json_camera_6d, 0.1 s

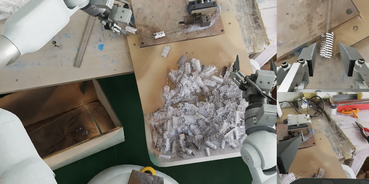R 344 -104 975, 11 -85 51, 99 11 -3, 98. L -33 -226 1173, 52 24 82, -28 95 -10, 38. Camera 1090, 0 -25 -97
{"right": {"position": [0.344, -0.104, 0.975], "rotation": [0.028, -0.508, -0.861, 0.993, 0.112, -0.034], "gripper": 0.098}, "left": {"position": [-0.033, -0.226, 1.173], "rotation": [0.804, 0.181, -0.567, -0.283, 0.954, -0.096], "gripper": 0.038}}

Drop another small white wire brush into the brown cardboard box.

{"right": {"position": [0.344, -0.104, 0.975], "rotation": [0.028, -0.508, -0.861, 0.993, 0.112, -0.034], "gripper": 0.098}, "left": {"position": [-0.032, -0.226, 1.173], "rotation": [0.801, 0.187, -0.568, -0.289, 0.953, -0.094], "gripper": 0.000}}
